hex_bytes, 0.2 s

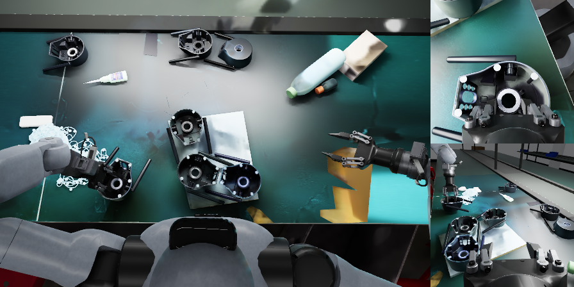R 338 883 290, -82 42 39, 40 -8 91, 60. L -342 1109 216, 34 94 -9, -25 0 -97, 43. Camera 1156, 1 95 31, 100 -1 0

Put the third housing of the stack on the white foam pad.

80080080080080080053C93279567180881B7D7FFF
